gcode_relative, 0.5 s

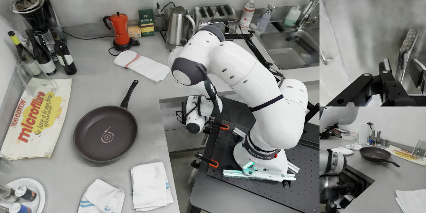R 270 -340 -80, 0 -89 -46, 23 -45 86, 31. Camera 220 507 976, 22 -55 -81, -93 -38 0

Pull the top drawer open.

G91 G1 X-2.5 Y4.3 Z0.1 A1.0 B1.8 C-1.4 S0.0
